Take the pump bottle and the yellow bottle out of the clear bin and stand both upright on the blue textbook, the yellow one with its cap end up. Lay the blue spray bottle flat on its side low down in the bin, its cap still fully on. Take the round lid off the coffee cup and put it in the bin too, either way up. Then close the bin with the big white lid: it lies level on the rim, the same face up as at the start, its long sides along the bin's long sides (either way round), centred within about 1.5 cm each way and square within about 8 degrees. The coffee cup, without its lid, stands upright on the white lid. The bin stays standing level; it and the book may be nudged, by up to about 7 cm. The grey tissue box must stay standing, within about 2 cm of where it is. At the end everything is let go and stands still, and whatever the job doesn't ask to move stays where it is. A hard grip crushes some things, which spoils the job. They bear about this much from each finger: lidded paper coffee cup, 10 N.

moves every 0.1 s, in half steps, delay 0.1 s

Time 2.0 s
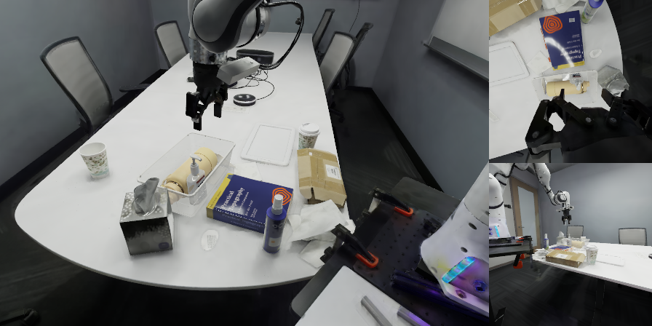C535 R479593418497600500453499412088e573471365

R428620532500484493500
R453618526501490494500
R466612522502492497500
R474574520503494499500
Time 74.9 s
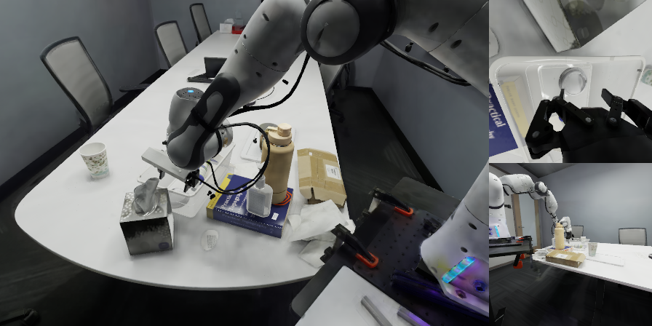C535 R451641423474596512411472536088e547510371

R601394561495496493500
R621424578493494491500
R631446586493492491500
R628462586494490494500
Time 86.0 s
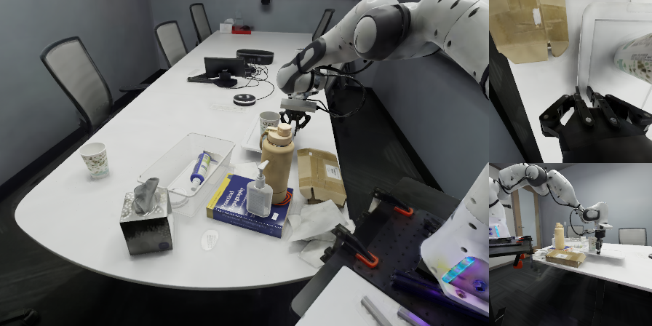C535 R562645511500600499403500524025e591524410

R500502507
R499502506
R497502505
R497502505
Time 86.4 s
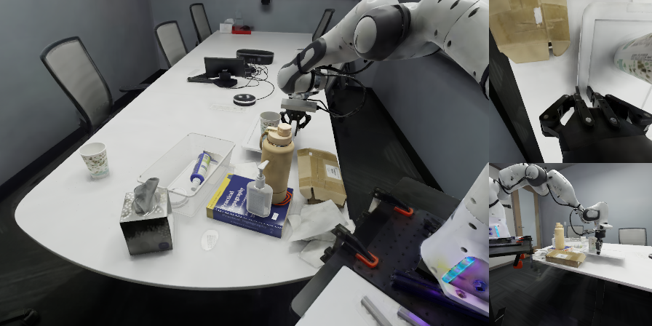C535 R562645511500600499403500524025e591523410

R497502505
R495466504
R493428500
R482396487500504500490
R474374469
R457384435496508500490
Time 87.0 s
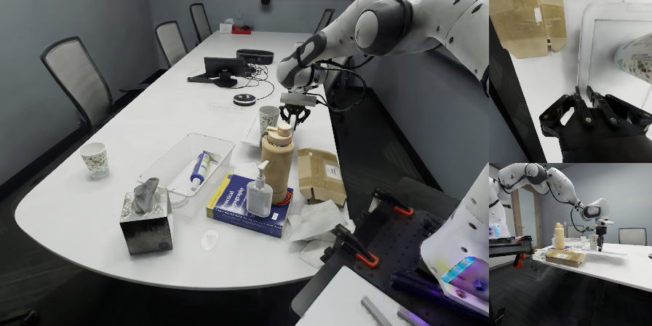C535 R559635514500600502403499523025e590517408

R444400409496510500490
R433432389494510499490
R427458379494510499490
R424480377497510498490
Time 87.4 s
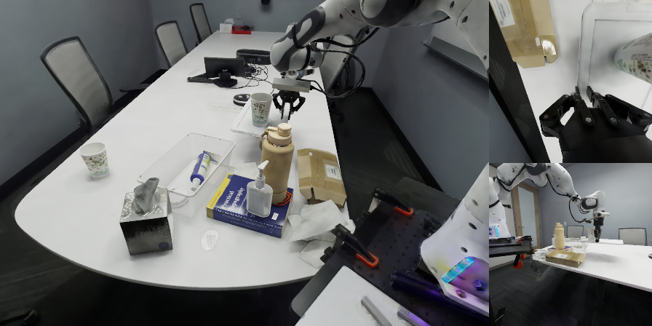C535 R548622503500600500403500526025e586504403

R424492381500508500490
R423496386502508501490
R424496388502508501490
R425492391502508501490
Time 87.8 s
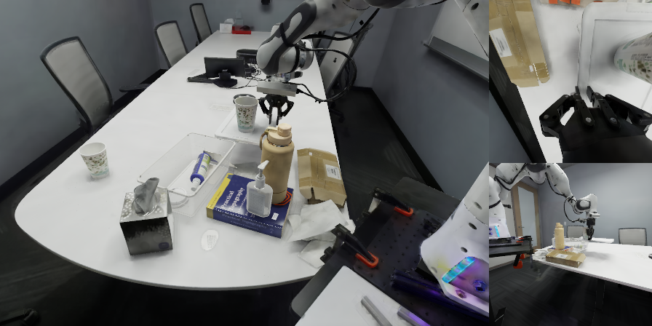C535 R534623488500600499404501528025e580497397

R424490393502508501490
R421490394503508499490
R420492395503508499490
R419492397503508499490
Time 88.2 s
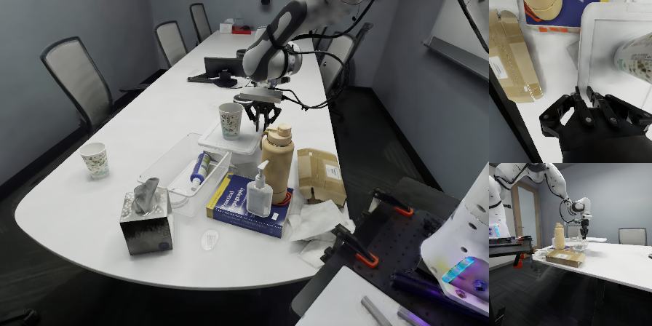C535 R521623473501600499405501530025e574492391

R421492398502508501490
R421492401503508502490
R422492403503508502490
R420494402503508502490
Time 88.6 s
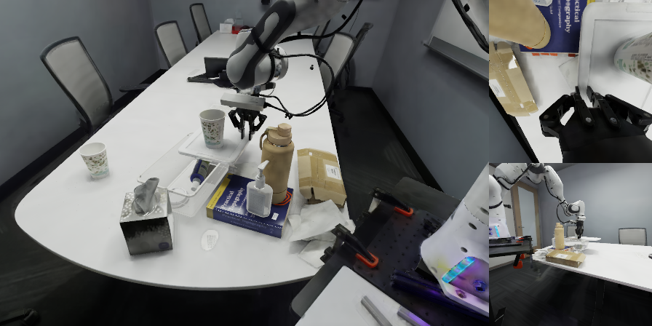C535 R509623461501600499405501532025e569490385

R419494401502508501490
R418490403502508501490
R417484405503506502490
R433490417503506502490
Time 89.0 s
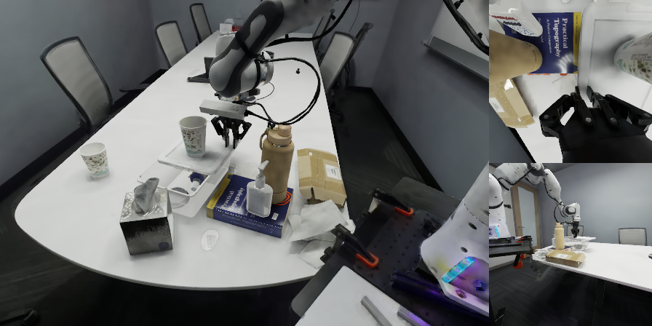C535 R495623447501600499406501534025e563489379

R450498427502506501490
R472512442
R485524454
R492532465
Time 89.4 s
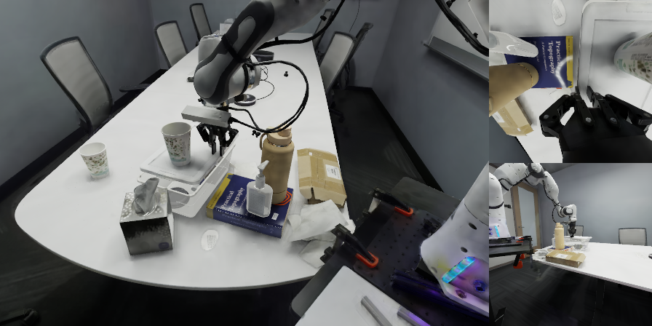C535 R486624435501600498406502535025e560489374

R493536473
R492536482
R493532489
R492528493
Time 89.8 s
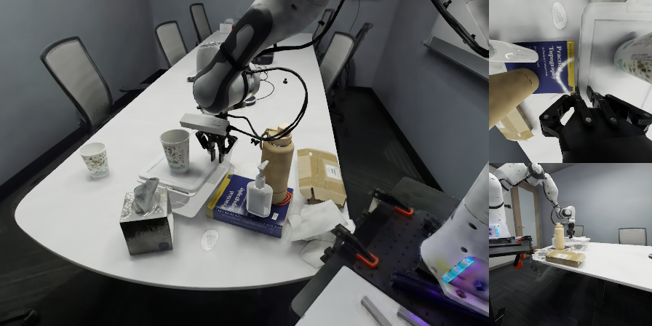C535 R486627432501600498407502536025e558490374

R492524493
R492520493
R495520493
R495518493
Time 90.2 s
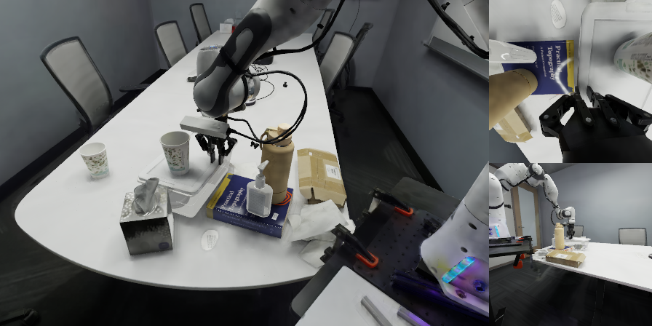C535 R486629432501600499407501536025e558491374

R495518493
R495518493
R495518493
R496516491
R498512492
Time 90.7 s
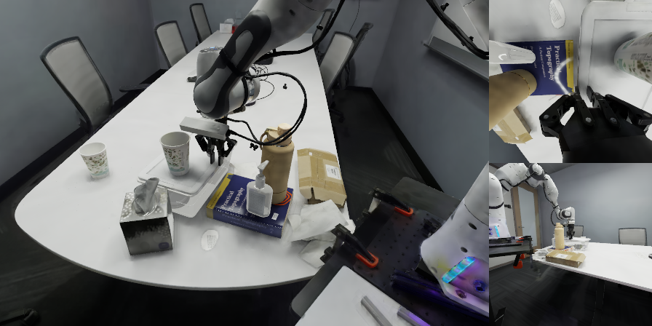C535 R486630432500600500407500537025e558491374

R498510492
R500508493
R500508493
R500506493
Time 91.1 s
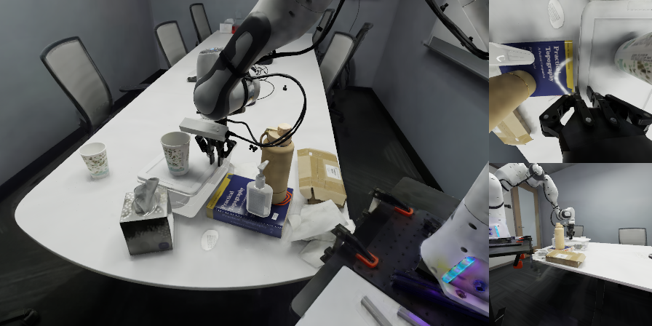C535 R485630432500600500407500537025e557492374

R500506493
R501506494
R501506494
R501506494
R501506494
R501506494
R501506494
R501506494
R501506494501498498517
R501506494501498498517
R501506494501498498517
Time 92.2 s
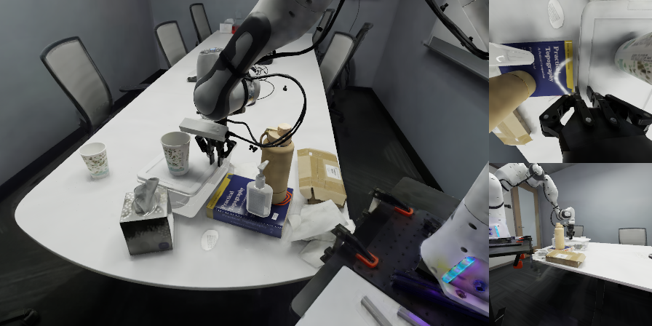C535 R485630432500600500407500537028e557492374

R499504497500498500510
hold
hold
hold
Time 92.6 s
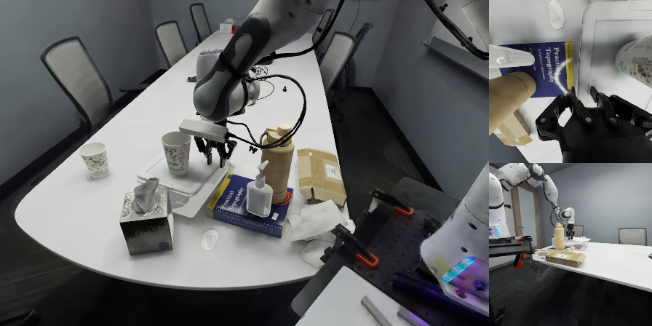C535 R485631431500600500407500537042e557491373

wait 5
R502476501
R502448501
R505420499500500500540
R511394497500500500540
R529360489499500497540
R549336480498500496536
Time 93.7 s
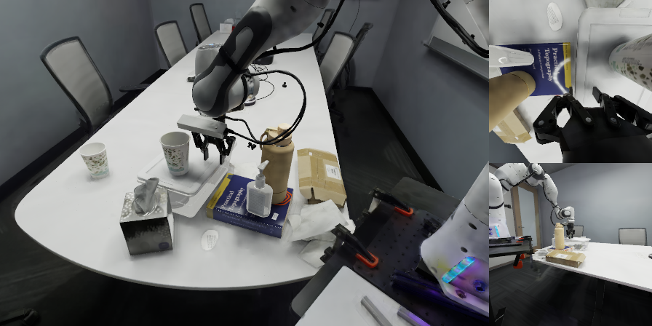C535 R484624431499600501407498536062e560487372

R565322473498500496526
R576316468498500496517
R581328469499500495508
R581340469
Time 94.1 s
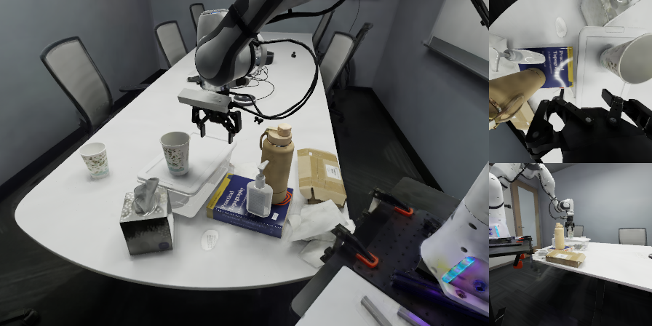C535 R488603429499600500407499536088e568475367

R566384474
R549424480
R538456487
R529472494
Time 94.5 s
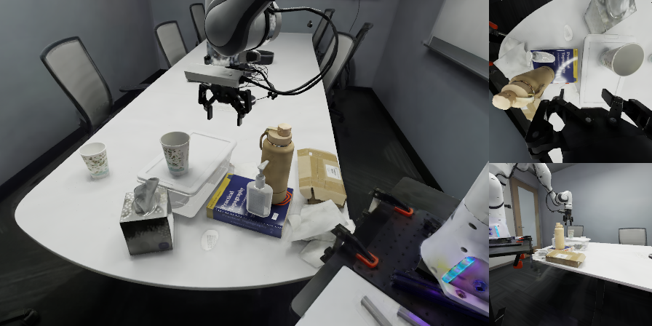C535 R493592426499600500407499536088e575467362

R524474498
R521472500
R516470500
R513476498
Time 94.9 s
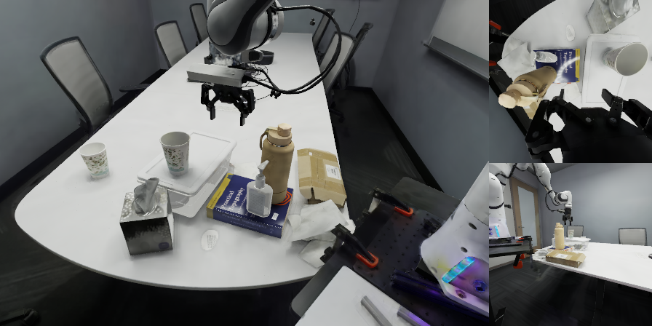C535 R496590426501600500407500536088e576466361

R506484497
R504496498
hold
R500506500
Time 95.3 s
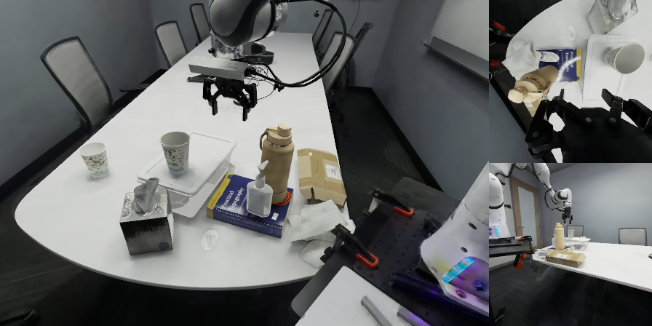C535 R497588425501600500407501536088e578464360

R497506501
R496504502
R495504504
R495504504
R495504504
R495502504
R495502504
R495502504
R495502504
R495502504
R495502504
R495502504
R495502504
R495500504
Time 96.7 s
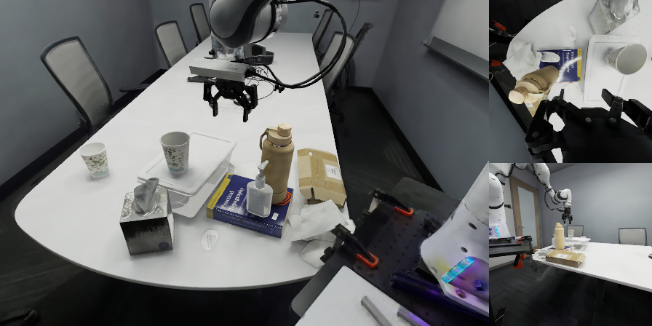C535 R497588425501600500407501536088e578464360

R496500502
hold
hold
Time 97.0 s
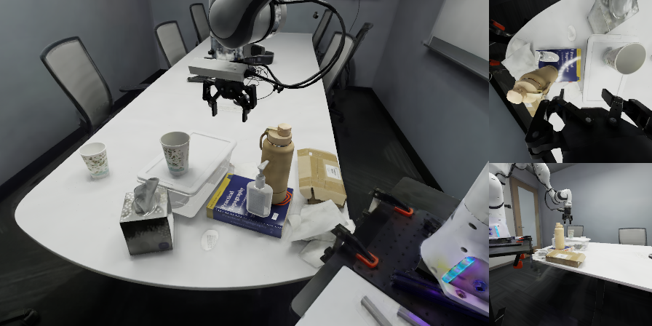C535 R496588426501600500407501536088e577465360

done
